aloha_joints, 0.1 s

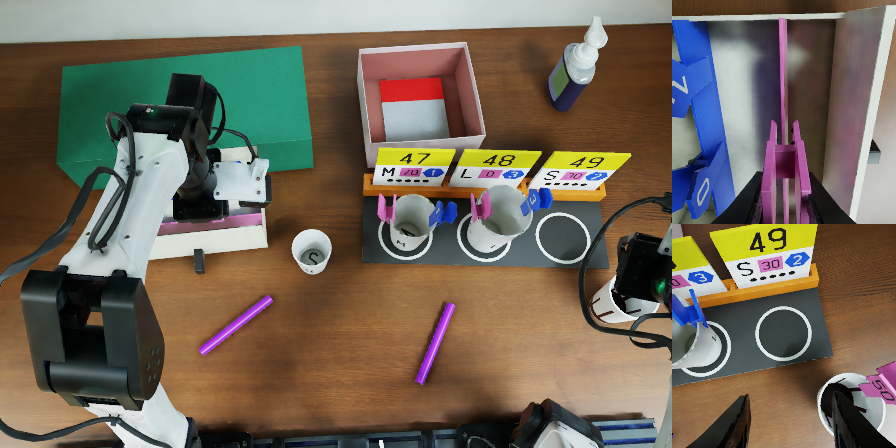R joints -33 54 60 -60 -12 -14, 227 -357 239, 61 -15 -78, -24 -97 -1, 38. L joints -8 107 87 -67 0 80, 359 204 115, 6 -1 -100, -100 -7 -6, 17. Camera 26 38 897, 35 -2 -93, -4 -100 1
[-0.136, 1.860, 1.519, -1.167, 0.004, 1.398, 0.17, -0.575, 0.941, 1.049, -1.043, -0.205, -0.250, 0.38]

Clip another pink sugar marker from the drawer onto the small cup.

[-0.141, 1.863, 1.531, -1.178, 0.000, 1.393, 0.11, -0.575, 0.941, 1.049, -1.043, -0.205, -0.250, 0.39]
